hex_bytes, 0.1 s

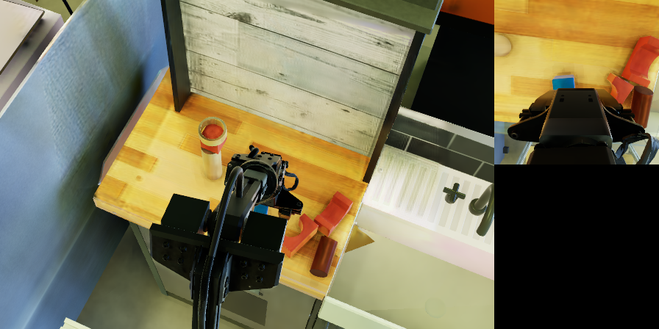R 31 852 364, 5 99 11, 96 -2 -29, 40. Camera 912, 0 89 46, 100 0 0

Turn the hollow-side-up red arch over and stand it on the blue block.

8328717FF7D08CA8841AB
